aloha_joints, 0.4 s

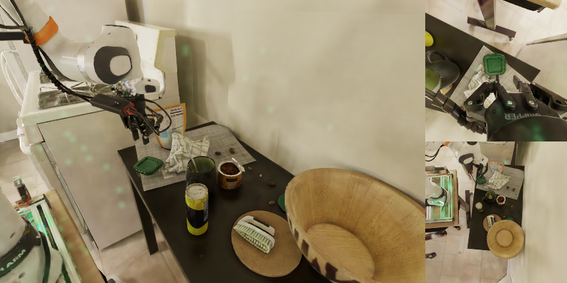R joints 21 -4 5 -151 -1 148 11, 388 185 132, 1 -1 -100, -26 96 -1, 44. Camera 131 -425 522, 60 60 -54, 72 -70 2
[0.364, -0.065, 0.085, -2.630, -0.020, 2.576, 0.192, 0.50]

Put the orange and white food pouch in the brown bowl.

[0.351, -0.046, 0.082, -2.307, 0.003, 2.251, 0.381, 0.50]
